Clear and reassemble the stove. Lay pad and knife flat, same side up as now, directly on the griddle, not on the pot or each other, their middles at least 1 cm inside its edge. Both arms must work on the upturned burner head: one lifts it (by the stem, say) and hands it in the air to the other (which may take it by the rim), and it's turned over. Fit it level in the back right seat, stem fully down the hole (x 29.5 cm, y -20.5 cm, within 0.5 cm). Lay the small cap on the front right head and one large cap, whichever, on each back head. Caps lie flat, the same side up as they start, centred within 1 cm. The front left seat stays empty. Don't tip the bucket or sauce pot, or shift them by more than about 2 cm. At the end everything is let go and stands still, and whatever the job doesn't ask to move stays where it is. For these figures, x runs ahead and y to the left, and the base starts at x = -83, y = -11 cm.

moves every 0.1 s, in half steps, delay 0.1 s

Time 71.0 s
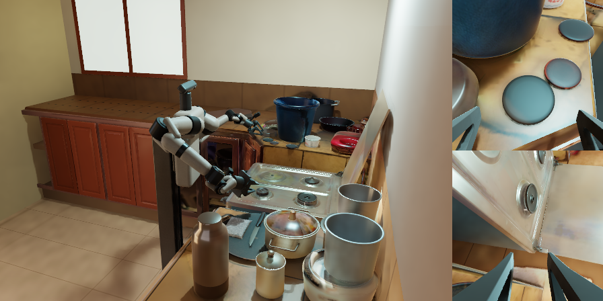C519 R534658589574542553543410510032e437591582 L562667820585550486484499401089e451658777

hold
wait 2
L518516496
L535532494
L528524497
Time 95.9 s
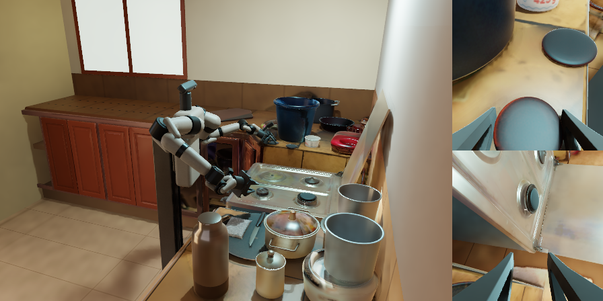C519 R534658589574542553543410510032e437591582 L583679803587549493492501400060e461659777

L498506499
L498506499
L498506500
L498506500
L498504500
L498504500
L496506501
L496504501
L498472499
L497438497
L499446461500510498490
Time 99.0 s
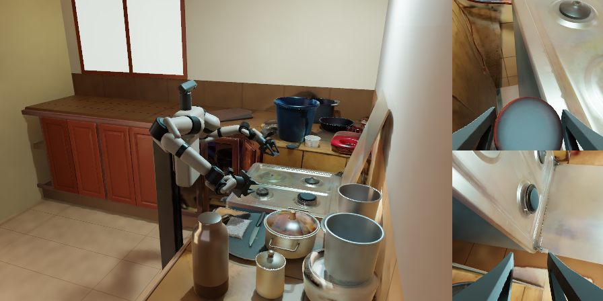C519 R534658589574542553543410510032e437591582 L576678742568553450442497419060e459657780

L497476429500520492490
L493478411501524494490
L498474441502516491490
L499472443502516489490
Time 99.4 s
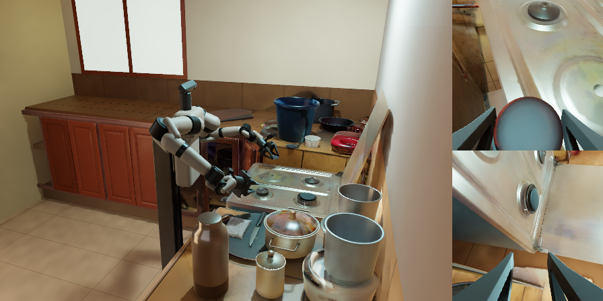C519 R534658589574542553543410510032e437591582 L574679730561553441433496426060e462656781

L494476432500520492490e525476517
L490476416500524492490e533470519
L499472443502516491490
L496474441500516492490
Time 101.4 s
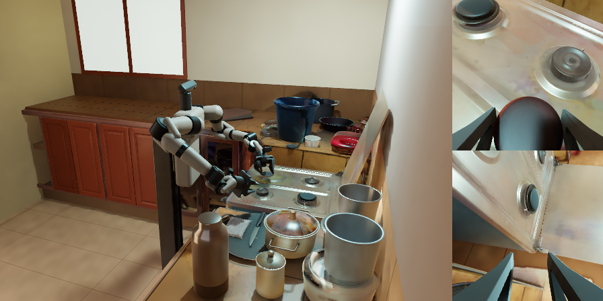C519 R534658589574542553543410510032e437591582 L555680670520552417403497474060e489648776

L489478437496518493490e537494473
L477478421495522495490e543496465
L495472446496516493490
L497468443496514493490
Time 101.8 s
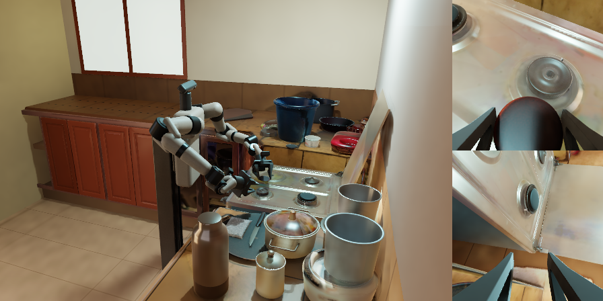C519 R534658589574542553543410510032e437591582 L551681660511553416401497485060e494649770

L486480433497518495490
L478482425495520495490
L491476445494514493490
L499488463494508493490
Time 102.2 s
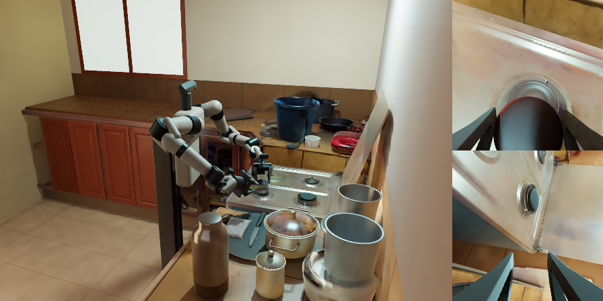C519 R534658589574542553543410510032e437591582 L548682649503552415400497495060e498651764

L502504473497504495490
L501510477497504497490
L501500477495504495490
L502494481495504495490
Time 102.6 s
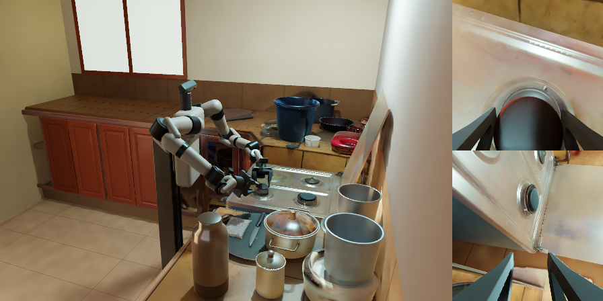C519 R534658589574542553543410510032e437591582 L548686645502553415400498497060e499653760

L500492484495502495490
L503492485495502495490
L503494485495502497490
L503498487
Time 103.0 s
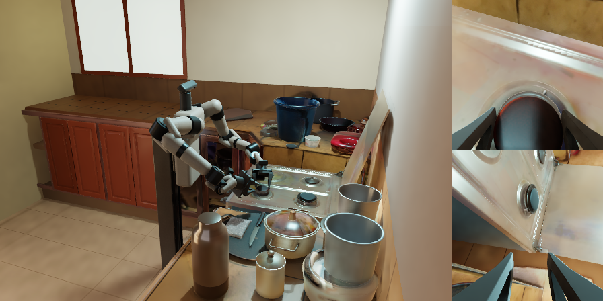C519 R534658589574542553543410510032e437591582 L547688643501552415400499497060e499654758

L500500490
L501498494
L501496498
L502496500
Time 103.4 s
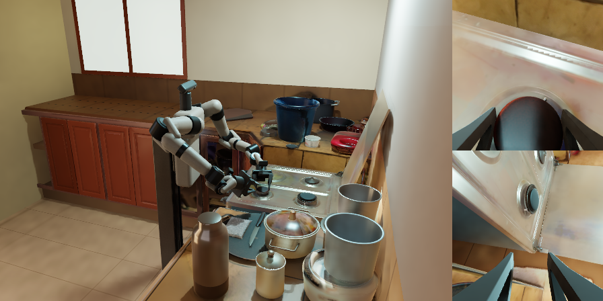C519 R534658589574542553543410510032e437591582 L547688641501551414400499498060e499654757

L502496500
L502496500
L502496500
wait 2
L502498500500502498520
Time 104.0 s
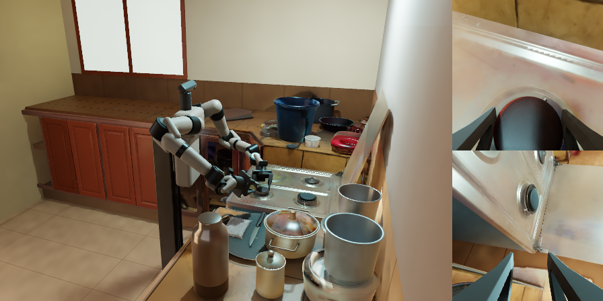C519 R534658589574542553543410510032e437591582 L547688641501551414400499498060e499655757

L502498500500502498520
L500498502500500500519
L500490498
L500494498
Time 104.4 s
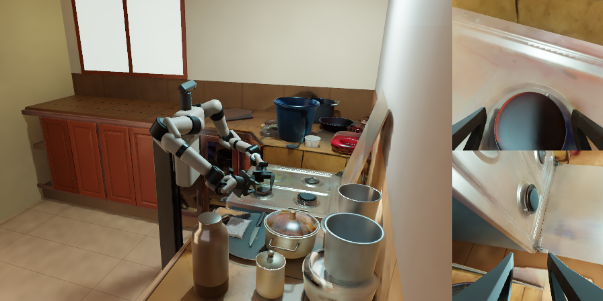C519 R534658589574542553543410510032e437591582 L547689642501552414400499498079e499654757

L500492498
L501492498
L502450510
L504408524500496500500
L523416544499484496500
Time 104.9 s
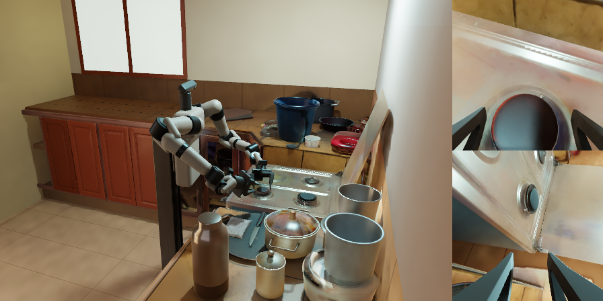C519 R534658589574542553543410510032e437591582 L546681644500551414400498499079e499653760

L538454557501474496500
L526496549503478503500
L524504550503478503500
L533494554500472500500e483488531
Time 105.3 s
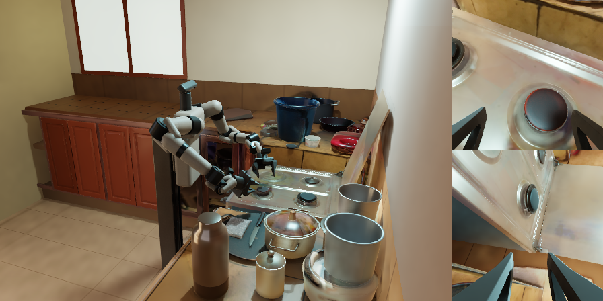C519 R534658589574542553543410510032e437591582 L553674653514550415401500483079e497650766

L536498555502472500500e487484530
L534502556502474501500
L537496559500470502500
L531498554500472500500
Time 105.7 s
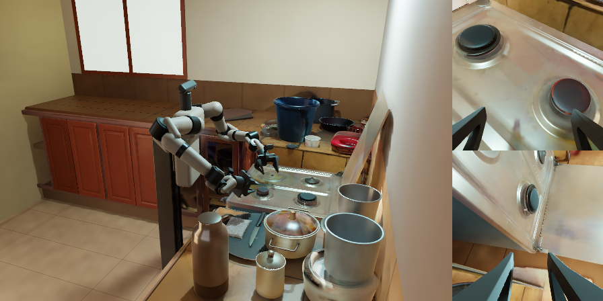C519 R534658589574542553543410510032e437591582 L561672664532550420407501463079e494649771

L529504553500474502500
L534500558500470502500e489486521
L533498554502472501500e494480520
L532496556502474500500
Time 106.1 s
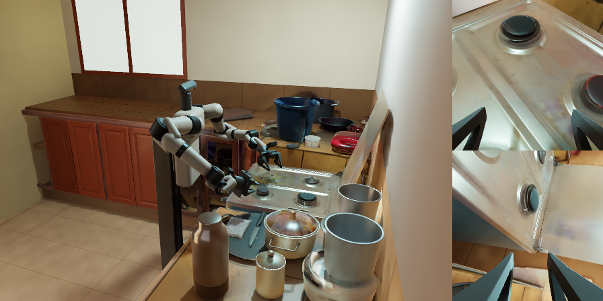C519 R534658589574542553543410510032e437591582 L567673675546552428416500446079e491649774

L539490561500470498500
L531498552500474500500
L527500551500474502500
L531494561500468500500
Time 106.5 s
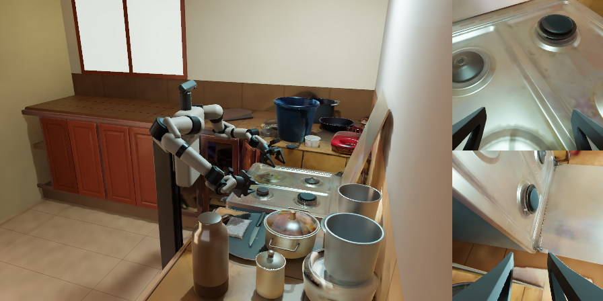C519 R534658589574542553543410510032e437591582 L575671686559550437427500432079e489648776

L527496555500472500500
L521502553500474502500
L527498561500470502500e476542479
L525496554500474502500e477550471
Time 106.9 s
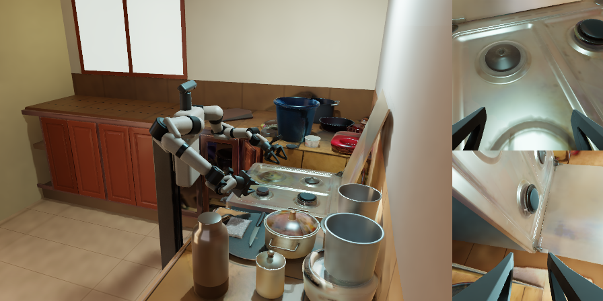C519 R534658589574542553543410510032e437591582 L581669698571551451443502418079e486652775

L520498549497474503511
L523498562498468500511
L522496558500472500507e476560444
L517500554498472500500
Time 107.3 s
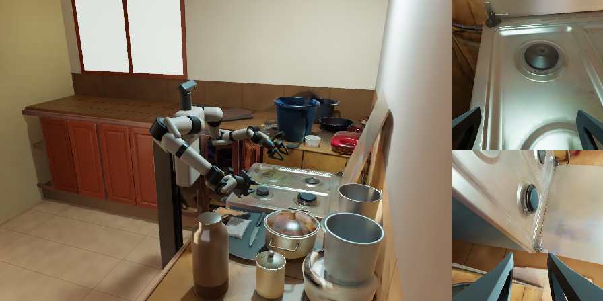C519 R534658589574542553543410510032e437591582 L586669710579551466460502408089e482662767

L520494559498470500500
L520492557498472500500
L517494556498472500500
L518496568500468500500
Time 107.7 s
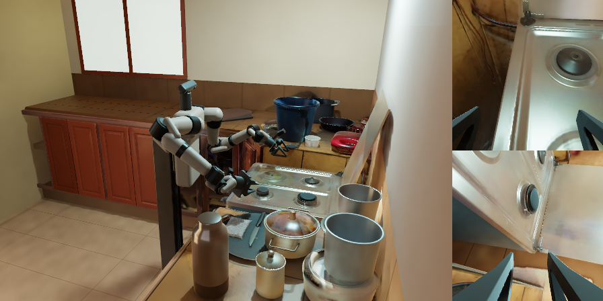C519 R534658589574542553543410510032e437591582 L590667720584550480476501403089e480670756

L516496560500472500500
L514498558498472500500
L515498571500468500500
L513498565500472500500
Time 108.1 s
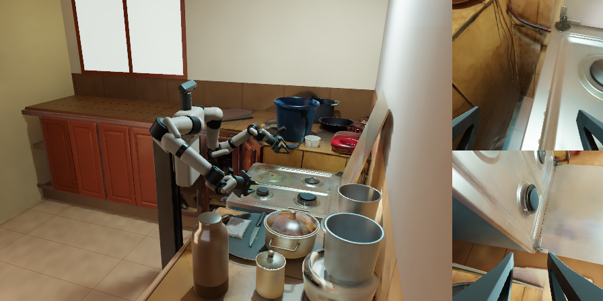C519 R534658589574542553543410510032e437591582 L593666733587550498497501400089e481674746

L512494561498472500500
L513492571500468502500e522502445
L513492563500472500500
L513492556498474500500
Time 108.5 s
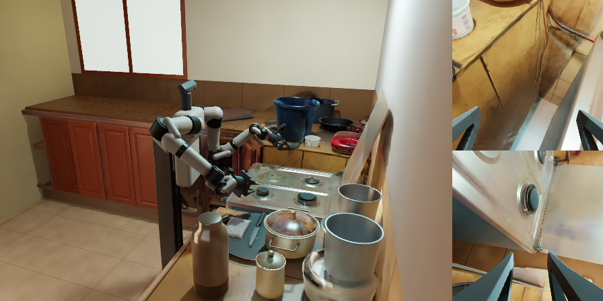C519 R534658589574542553543410510032e437591582 L595665746585550515517502401089e484675738

L512494567498470500500
L510492561498472500500
L510492559498472499500
L512490569500470498500
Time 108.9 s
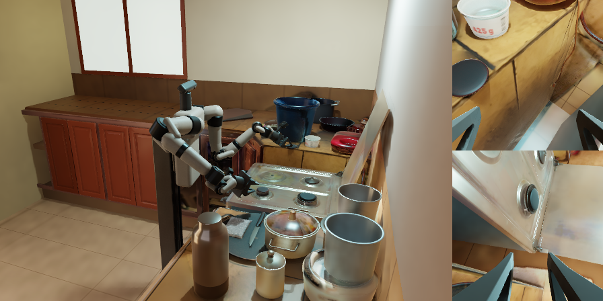C519 R534658589574542553543410510032e437591582 L597665758581550530534501406089e489673731

L511492563500472500500
L512490559500472500500e539476458
L511490557500472498500e541472455
L512490551498476499500
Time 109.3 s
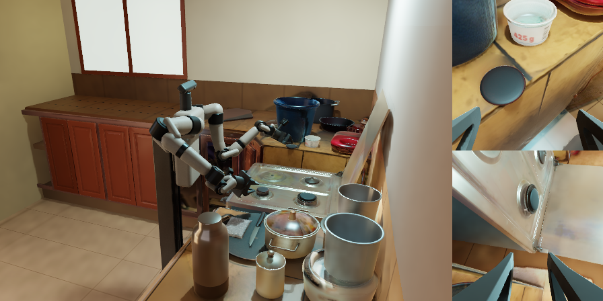C519 R534658589574542553543410510032e437591582 L598664773573550547553502415089e495670725

L510492526498488499500
L509500522500490498500
L508508525500490500500e518482471
L508514525500490502500e520480464
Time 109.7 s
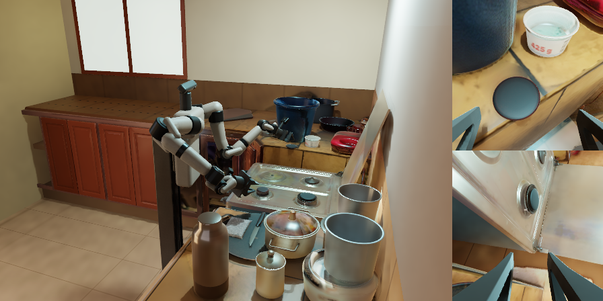C519 R534658589574542553543410510032e437591582 L599664779568550553560502420089e499667722

L512506509
L512504505498498499500
L507504513500496498500e515482476
L507506513500494500500e517478469
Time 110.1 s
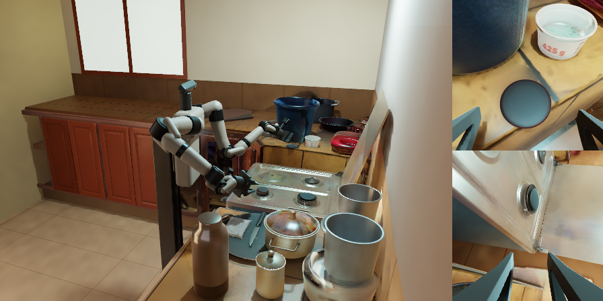C519 R534658589574542553543410510032e437591582 L601666783567549556563502422089e502664718

L511506504
L511504504498498499500
L506500507e508486484
Le507488484
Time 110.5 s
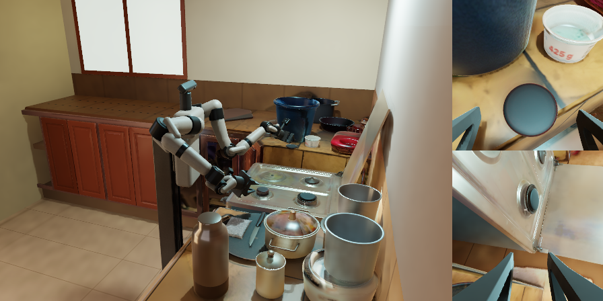C519 R534658589574542553543410510032e437591582 L602667785565550557565502424089e504662715

L504496493
L503498495
L503498497
hold
L501498498
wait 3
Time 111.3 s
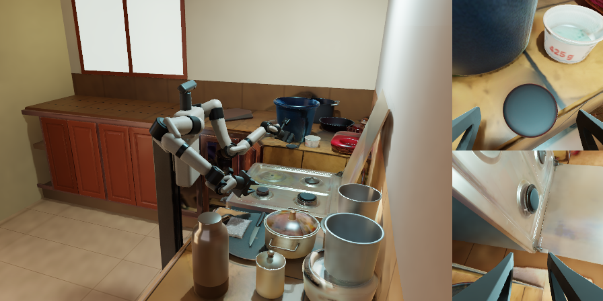C519 R534658589574542553543410510032e437591582 L602667784566550557565501424089e505661714

hold
L510518508
L520536516
L515530513
L513518513e516478488
L518514514e519472485
